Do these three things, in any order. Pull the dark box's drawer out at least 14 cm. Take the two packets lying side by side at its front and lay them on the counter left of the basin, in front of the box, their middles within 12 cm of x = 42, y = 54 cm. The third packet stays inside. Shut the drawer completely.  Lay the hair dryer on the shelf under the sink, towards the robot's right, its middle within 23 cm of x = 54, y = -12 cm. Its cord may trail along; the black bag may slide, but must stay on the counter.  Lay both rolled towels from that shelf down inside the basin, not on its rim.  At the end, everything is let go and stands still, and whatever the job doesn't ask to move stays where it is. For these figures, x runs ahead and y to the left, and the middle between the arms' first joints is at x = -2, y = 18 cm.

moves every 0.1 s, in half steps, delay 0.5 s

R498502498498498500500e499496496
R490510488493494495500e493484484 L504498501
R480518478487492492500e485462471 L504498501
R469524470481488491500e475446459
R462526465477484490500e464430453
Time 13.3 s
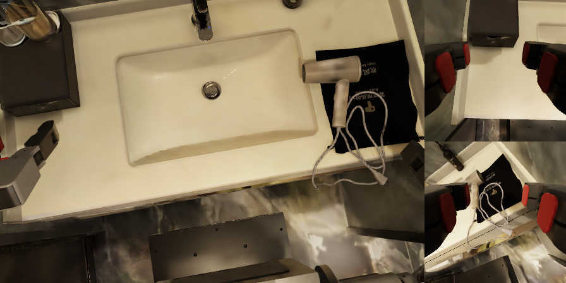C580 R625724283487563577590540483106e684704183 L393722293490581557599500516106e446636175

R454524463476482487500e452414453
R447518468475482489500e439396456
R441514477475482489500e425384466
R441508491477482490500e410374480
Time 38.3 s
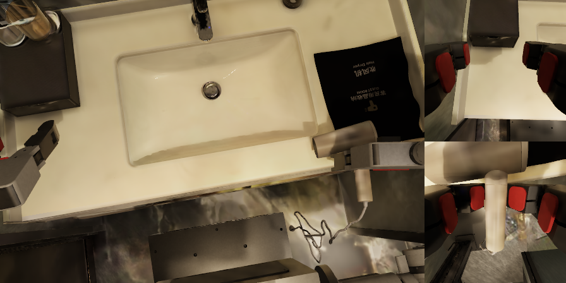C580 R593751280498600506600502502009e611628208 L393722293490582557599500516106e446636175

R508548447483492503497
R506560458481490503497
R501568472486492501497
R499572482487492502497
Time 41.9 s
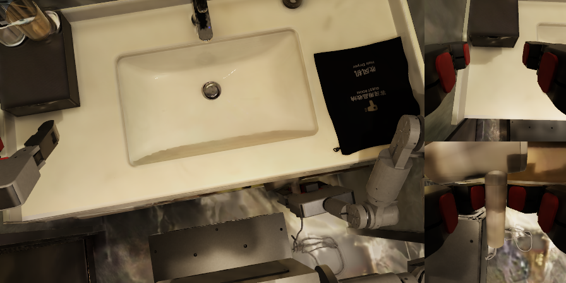C580 R575868276486595527597508523010e604713292 L393722293490582557599500516106e446636175

R482508556516504499497
R488516555510500502497
R488520553508500501497
R490518555508500501497
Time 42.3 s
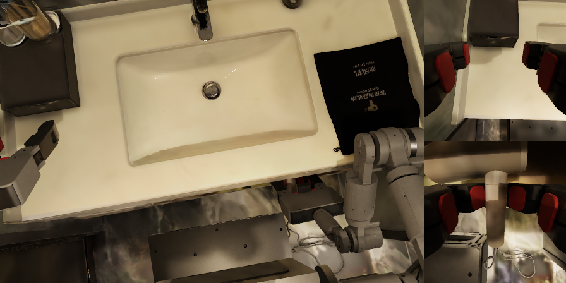C580 R570868286489587549598502519010e591729287 L393722293490582557599500516106e446636175

R495516540506500501497
R496514524e491508494
R498516514502500500497e491510492
R499520506
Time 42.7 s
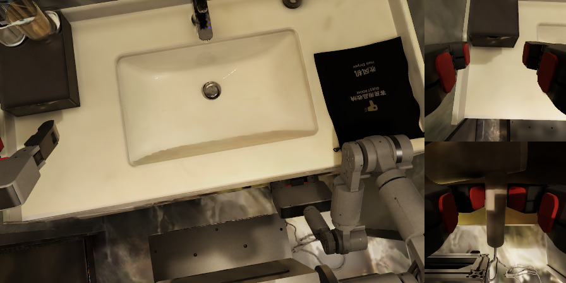C580 R567870299490581558599501517010e587734284 L393722293490582557599500516106e446636175

R499518506502500500497
R499518506
R499512504
R500504500
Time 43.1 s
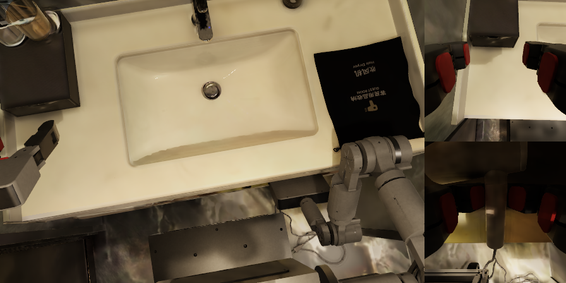C580 R565873305489579560599501517009e587735284 L393722293490582557599500516106e446636175

hold
hold
R498498500502500500540
R498496500502500500540
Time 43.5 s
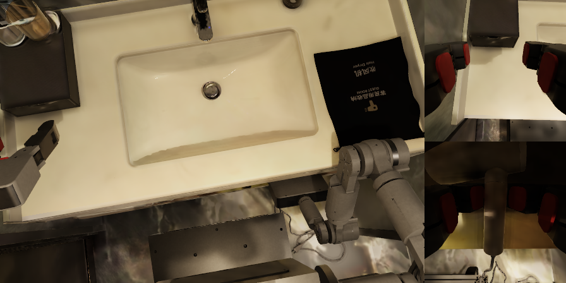C580 R565877307489578561599501517008e587737283 L393722293490582557599500516106e446636175

R500496498500500500536
R500494498500500500518
R501492496500500500510
R501492492500500500516
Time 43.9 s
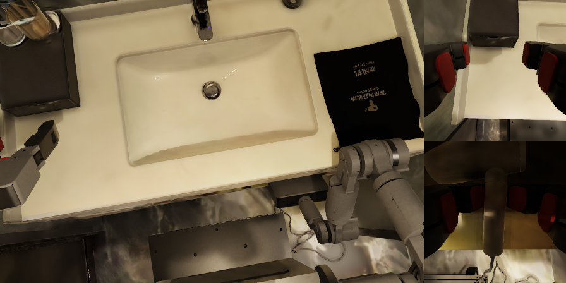C580 R565877307489578562599501517015e587738283 L393722293490582557599500516106e446636175

R503486482
R505480470498500500500
R506470454496500499505
R508462443496500499509
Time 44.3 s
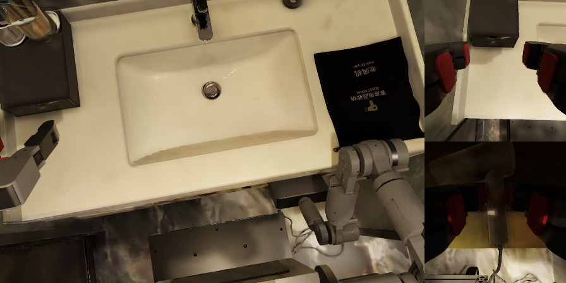C580 R565876306489578562599501517068e586738282 L393722293490582557599500516106e446636175

R503458440498500500517
R497458438498500500510
R469458437497498506534
R445458435498496512537
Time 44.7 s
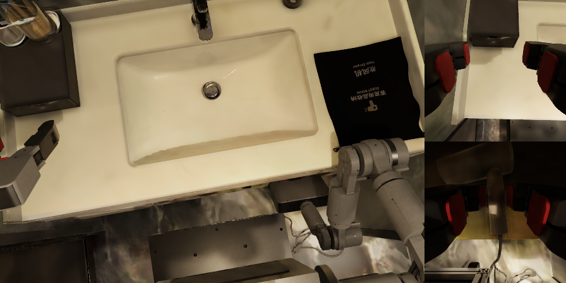C580 R566871300489579560599501517068e585737282 L393722293490582557599500516106e446636175

R421472445499496514507
R407486455499496516500
R401492462499496516500e486528477
R399496465499496516500e491528480
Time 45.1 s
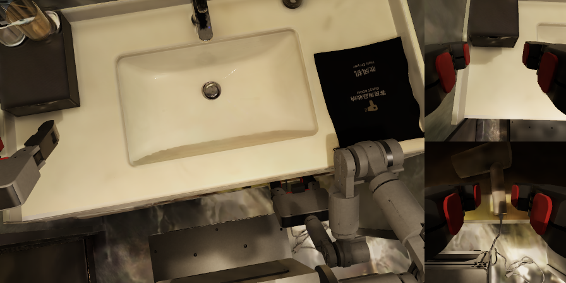C580 R564862287488580559599503517101e582739280 L393722293490582557599500516106e446636175

R397498471497496518500
R397498473497496516500
R395494475499494516500
R396492477499494518500e499520486
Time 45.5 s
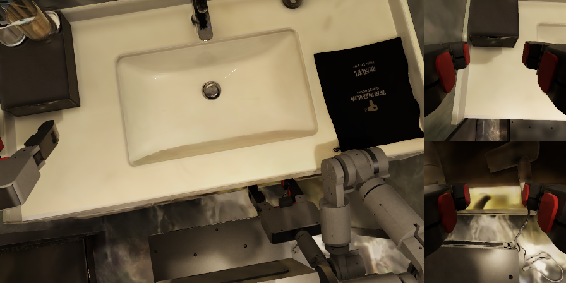C580 R545858277477578558597514520106e576742275 L393722293490582557599500516106e446636175

R395494475497496516500e504526487
R397494475497496516500
R405494477498496514500
R409492477498496514500
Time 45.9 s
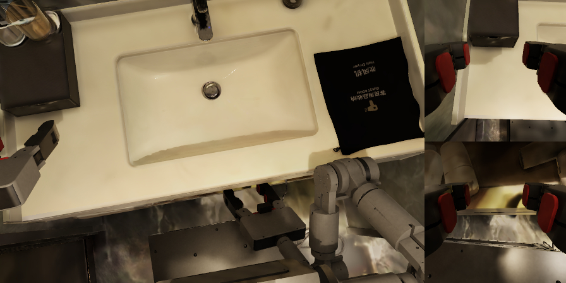C580 R526857272467576556594525522106e573745272 L393722293490582557599500516106e446636175

R432494482498498510500e509528485
R453496488499498506500e521534487
R481500492
hold
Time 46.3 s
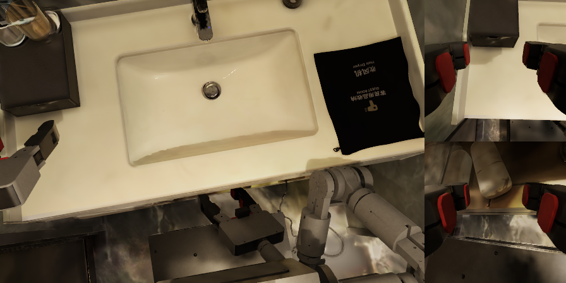C580 R504856268456572554590537525106e572749268 L393722293490582557599500516106e446636175

hold
hold
hold
hold
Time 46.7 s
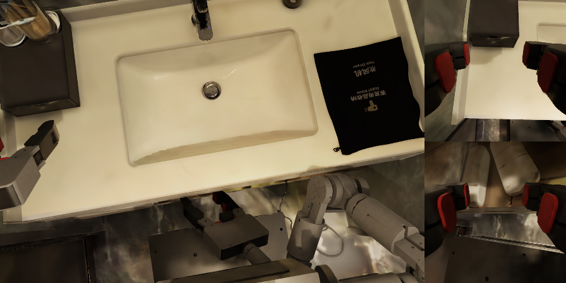C580 R490855264450570551586543526106e571753265 L393722293490582557599500516106e446636175

R501506514505496497500
R505512529510492492500
R508522554517484483500
R511530573522478478500e520492522
R511530575522478478500e527500519
R512532569522480480500
R507536552514486488500
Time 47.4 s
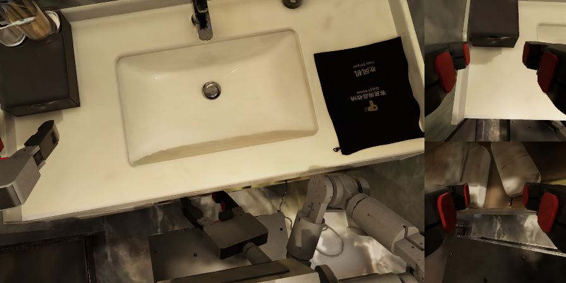C580 R490856267450569553587540529106e572752267 L393722293490582557599500516106e446636175

R499538536505494495500
R493538527
R487538526e518526491
R482530523499500504500e522526492
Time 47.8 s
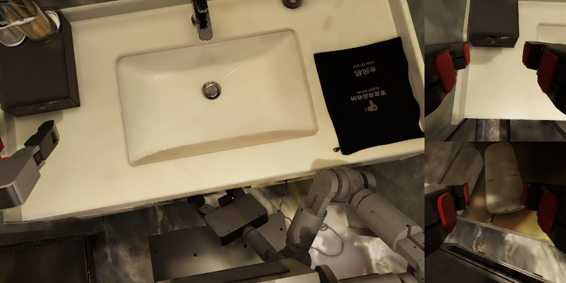C580 R493862282453568557585519548106e575751270 L393722293490582557599500516106e446636175

R477520524499500506500
R477514524
R480510523502500500500
R484510520502500498500
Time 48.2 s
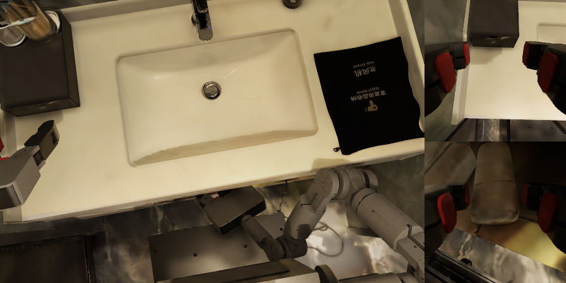C580 R491870290453567557584515551106e576752270 L393722293490582557599500516106e446636175

R487510518503500496500e502512490
R492506511e505512493
hold
R500502500500500500460
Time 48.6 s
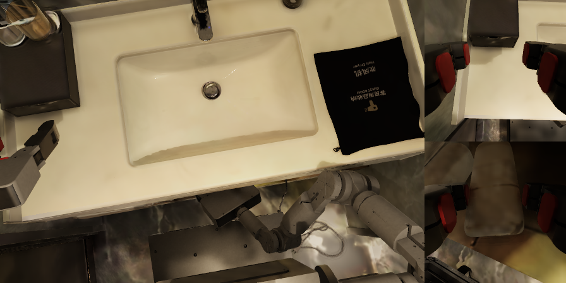C580 R487873296452566558584517551106e578754268 L393722293490582557599500516106e446636175

R500500498500500500460
R500500498500500500460
R500500500500500500460
R500500500500500500460
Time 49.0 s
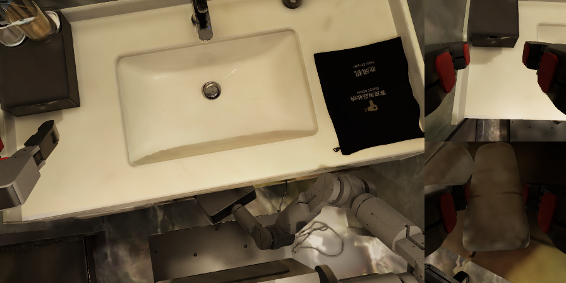C580 R485875298452566558584515552106e577756267 L393722293490582557599500516106e446636175

R500500500500500500460
R500500500500500500460
R503486494
R506472489
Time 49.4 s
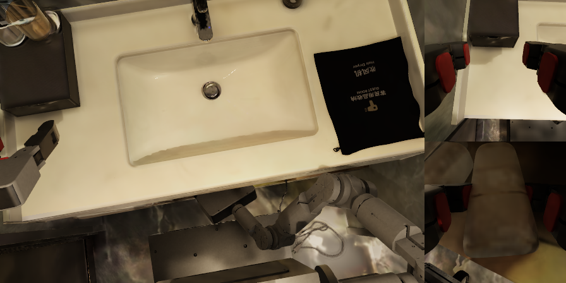C580 R486875298453566558584515551058e577756267 L393722293490582557599500516106e446636175

R517466475
R527464464
R524472470
R519478475e520510504
R510488488e518510501
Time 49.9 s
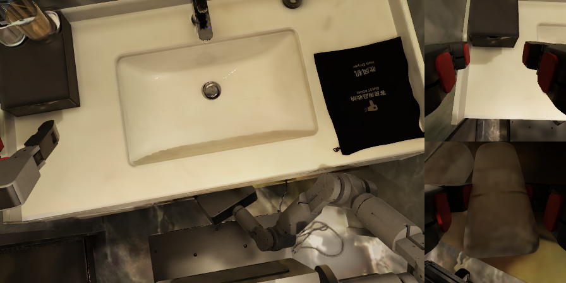C580 R486873295453566558584515552058e578755268 L393722293490582557599500516106e446636175

R504498499
hold
hold
hold
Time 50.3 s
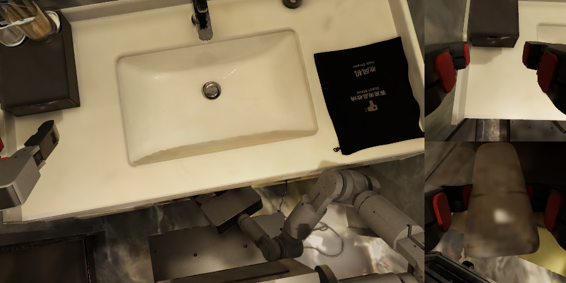C580 R490866290453566558584515552058e579754269 L393722293490582557599500516106e446636175

R503496484
R506494467500498502490
R512488435501494508490
R514482409500492510490
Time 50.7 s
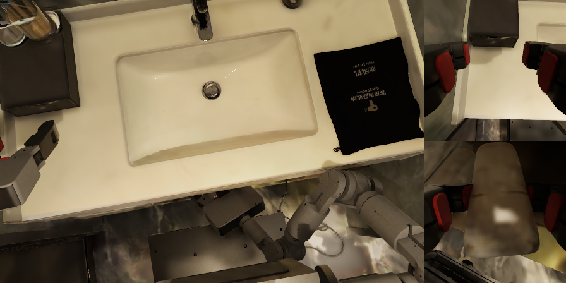C580 R491866289453566558584515552058e581756269 L393722293490582557599500516106e446636175

R520474402498488510490
R521466398498484512490
R517460397496482513490
R514454401494480513490
R505452418488472510490
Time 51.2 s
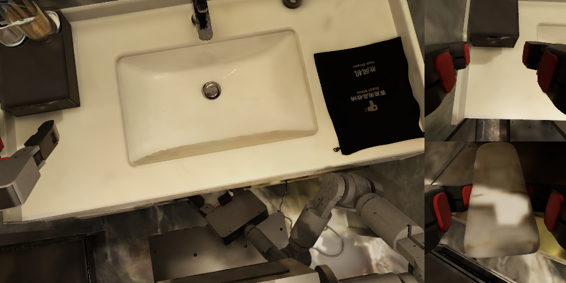C580 R494863276448564557582518555058e582759267 L393722293490582557599500516106e446636175

R496452434484466509490
R482448452483464505490
R469444458481462503490
R451434459482466499490
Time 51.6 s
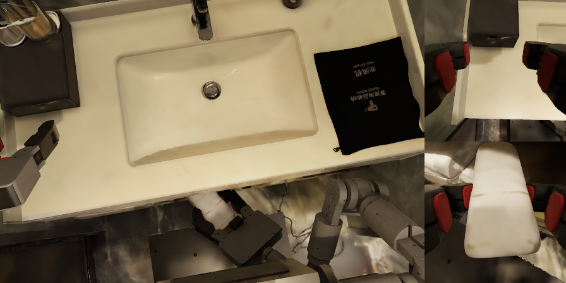C580 R497855254435560546572528564057e586760267 L393722293490582557599500516106e446636175

R436426458486470498490
R431420465490476498490
R432418471491480496490
R437414478492482497490
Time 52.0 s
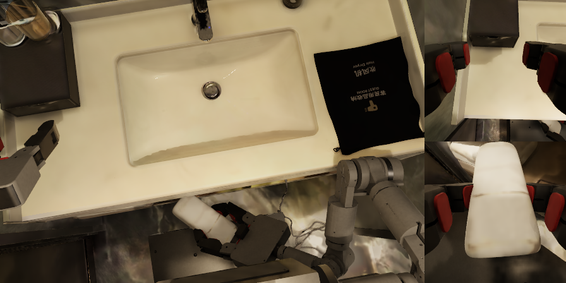C580 R494846242424561522554539575057e589748277 L393722293490582557599500516106e446636175

R441408489494484497490
R448402493494486497490e497374493
R456400496494488499490e504378487
R465396500496490499490
